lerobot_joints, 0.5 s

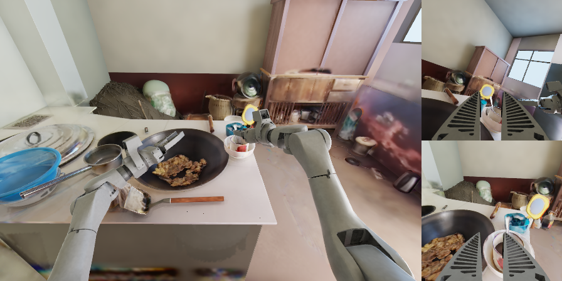R joints -27 -11 -7 -105 9 -61 16, 765 -121 209, 84 33 -42, 37 -93 0, 46. L joints 44 9 -15 -88 -28 19 -52, 675 164 237, 76 -63 17, -64 -67 38, 45. Base. Camera 47 23 621, 84 0 -55, 0 -100 2
{"right_j1.pos": -26.9, "right_j2.pos": -11.4, "right_j3.pos": -7.0, "right_j4.pos": -105.4, "right_j5.pos": 8.6, "right_j6.pos": -60.6, "right_j7.pos": 15.6, "right_grip.pos": 38, "left_j1.pos": 44.2, "left_j2.pos": 8.7, "left_j3.pos": -15.3, "left_j4.pos": -88.1, "left_j5.pos": -28.5, "left_j6.pos": 18.8, "left_j7.pos": -52.4, "left_grip.pos": 38, "forward.pos": 0.0, "left.pos": 0.0, "turn_left.pos": 0.0}

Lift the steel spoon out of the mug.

{"right_j1.pos": -26.9, "right_j2.pos": -11.4, "right_j3.pos": -7.0, "right_j4.pos": -105.4, "right_j5.pos": 8.6, "right_j6.pos": -60.6, "right_j7.pos": 15.6, "right_grip.pos": 38, "left_j1.pos": 44.2, "left_j2.pos": 8.7, "left_j3.pos": -15.3, "left_j4.pos": -88.1, "left_j5.pos": -28.5, "left_j6.pos": 18.8, "left_j7.pos": -52.4, "left_grip.pos": 38, "forward.pos": 21.7, "left.pos": -10.5, "turn_left.pos": 0.1}
